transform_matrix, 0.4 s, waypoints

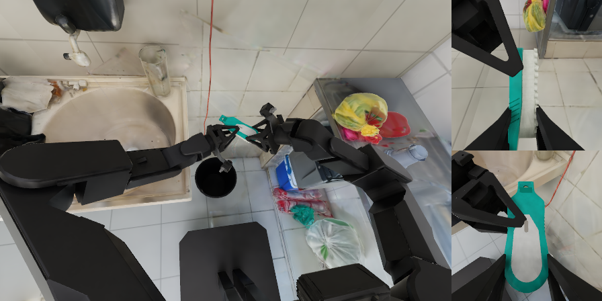R 443 -29 143, 44 60 -66, 81 -59 0, 43. L 464 20 130, 40 -92 -1, 1 1 -100, 23. Camera 184 153 623, 39 -17 -90, -13 -98 12
right matrix: 0.394 0.807 0.440 0.443 0.535 -0.590 0.605 -0.029 0.748 -0.003 -0.664 0.143; gripper: 0.043
left matrix: -0.917 0.009 0.399 0.464 -0.399 0.011 -0.917 0.020 -0.012 -1.000 -0.007 0.130; gripper: 0.023

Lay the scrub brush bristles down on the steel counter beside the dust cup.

right matrix: 0.390 0.812 0.434 0.442 0.539 -0.584 0.608 -0.027 0.747 -0.003 -0.665 0.142; gripper: 0.029
left matrix: -0.918 0.002 0.396 0.462 -0.396 0.007 -0.918 0.019 -0.004 -1.000 -0.006 0.131; gripper: 0.062
